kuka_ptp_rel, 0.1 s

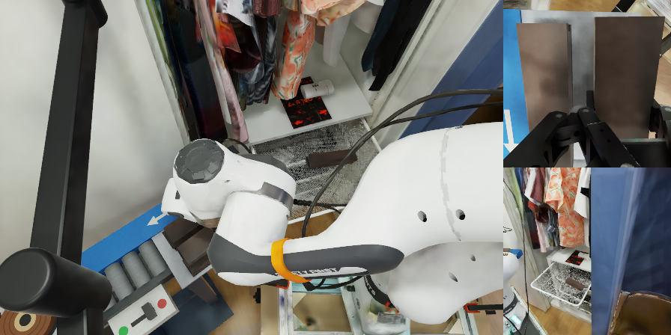R joints 60 -20 20 -151 6 132 -53, 394 -71 229, -1 -1 -100, -62 78 -1, 46. Camera 322 146 968, 1 -45 -89, -100 -2 0

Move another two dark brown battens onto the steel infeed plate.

PTP_REL {A1 -0.12, A2 1.13, A3 0.19, A4 -0.57, A5 -0.30, A6 1.66, A7 0.29}
GRIP(5.9)
